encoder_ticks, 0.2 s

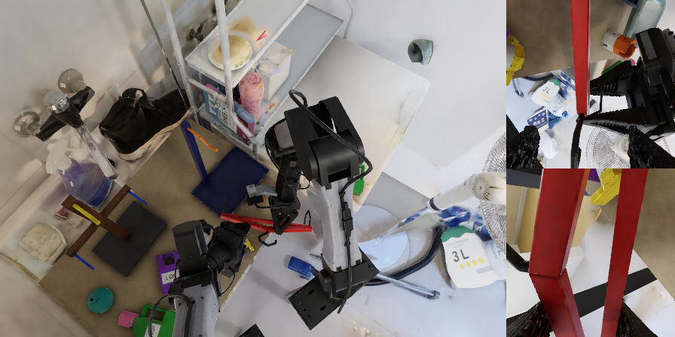R joints -17 131 64 -70 -24 -81, 191 -136 140, -52 58 -63, 56 -33 -76, 41. L joints -21 81 22 0 37 -63, 210 -41 203, 17 -71 -68, 45 -56 70, 59. Camera 71 30 987, 32 -23 -92, -58 -81 0
1852,3539,2780,1257,1780,1124,41,1814,2973,2299,2053,2469,1337,59

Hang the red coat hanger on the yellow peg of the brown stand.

1862,3542,2776,1209,1748,1116,0,1810,2980,2293,2069,2471,1331,59
